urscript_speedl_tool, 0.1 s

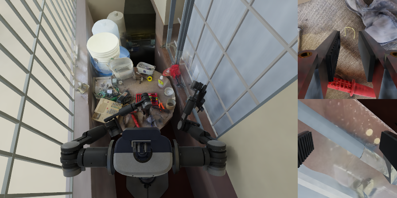R 391 1253 615, 3 100 2, -74 1 67, 74. L -39 1315 590, 0 100 0, 66 0 -75, 23. Camera 1369, -1 87 50, 100 1 0

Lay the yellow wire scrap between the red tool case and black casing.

speedl(in_tool([0.000, 0.000, 0.000, 0.00, 0.00, 0.00]), a=5) # right
rq_move(2) # right
speedl(in_tool([-0.006, -0.010, 0.028, 0.03, -0.01, 0.00]), a=5) # left
rq_move(170) # left
